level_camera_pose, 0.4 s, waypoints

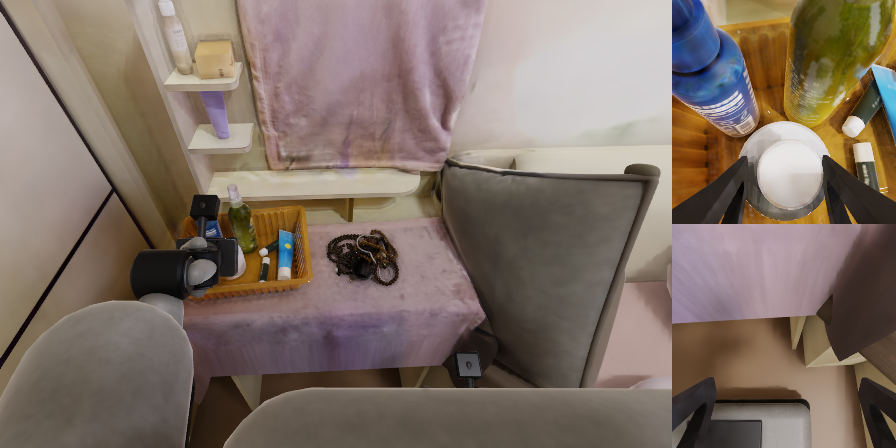R 225 701 217, 1 74 67, 100 0 -1, 89. L -224 518 423, 2 69 72, 100 -1 -2, 46. Base. Camera 589, 0 72 70, 100 0 0
R556675304501574567600500499089 L444629356502569572600499498046 B500500500

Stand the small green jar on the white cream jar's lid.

L444622352501569573600500498060 B500500501
